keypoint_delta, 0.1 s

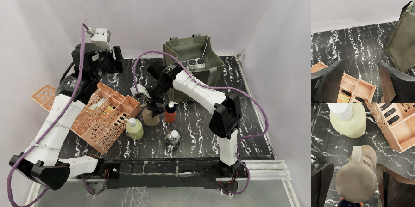R -47 681 377, -62 72 -31, -39 6 92, 73. L -175 475 497, 21 26 94, 98 -5 -20, 57. Camera 846, -2 86 51, 100 2 0

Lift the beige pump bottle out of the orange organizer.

R502509500494507509495496520 L500500500505500499496501500
